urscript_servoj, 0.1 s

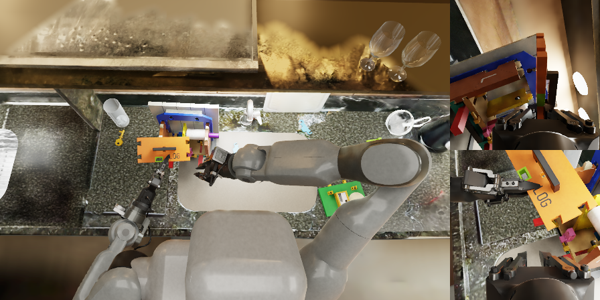R joints 74 65 -108 127 119 -16 1, 335 83 179, 13 55 -83, 96 -28 -3, 23. L joints -69 50 141 -132 -99 -1 18, 371 180 224, 90 -42 12, -24 -27 93, 12. Camera 50 -5 1217, 33 -1 -94, 1 -100 1
servoj([1.2907, 1.1383, -1.8812, 2.2096, 2.0847, -0.2798, 0.0149]) # right
rq_move(189) # right
servoj([-1.2002, 0.8734, 2.4584, -2.3035, -1.7242, -0.0233, 0.3098]) # left
rq_move(221) # left

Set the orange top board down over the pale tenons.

rq_move(187) # right
servoj([-1.3557, 0.8896, 2.5676, -2.2898, -1.8320, 0.0063, 0.2343]) # left
rq_move(255) # left
